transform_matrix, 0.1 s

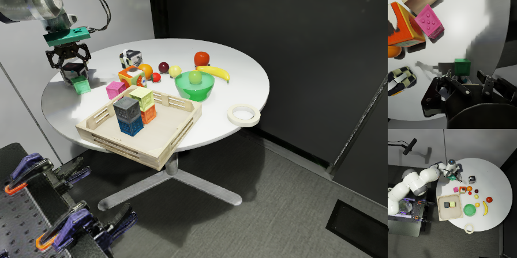R 494 452 83, 1 0 -100, -97 23 -1, 82. Camera 190 -440 483, 57 50 -65, 65 -76 -1
matrix: -0.226 -0.974 0.005 0.494 -0.974 0.226 0.001 0.452 -0.003 -0.005 -1.000 0.083; gripper: 0.082

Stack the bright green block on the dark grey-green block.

matrix: -0.230 -0.973 0.002 0.494 -0.973 0.230 0.003 0.453 -0.003 -0.002 -1.000 0.082; gripper: 0.083
